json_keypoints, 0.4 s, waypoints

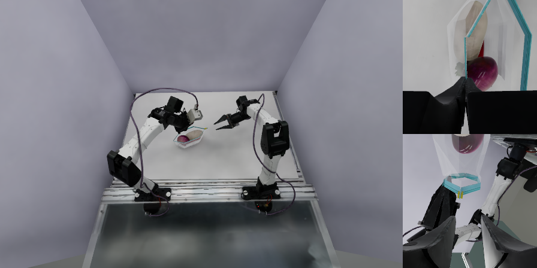R 333 -68 196, -16 87 -47, -85 -36 -38, 31. L 313 108 208, 31 -47 -82, -92 -38 -13, 1. Camera -152 13 951, 50 1 -87, -1 -100 -2
{"right": {"points": [351.9, -172.0, 252.7, 354.8, -58.6, 206.1, 311.4, -77.0, 186.5]}, "left": {"points": [275.8, 165.1, 307.2, 303.5, 104.3, 206.9, 323.1, 112.5, 209.6]}}

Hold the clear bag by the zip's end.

{"right": {"points": [368.2, -148.2, 244.0, 366.9, -38.5, 188.8, 320.8, -58.4, 174.9]}, "left": {"points": [275.8, 165.1, 307.2, 304.0, 104.7, 206.9, 322.3, 112.4, 209.4]}}
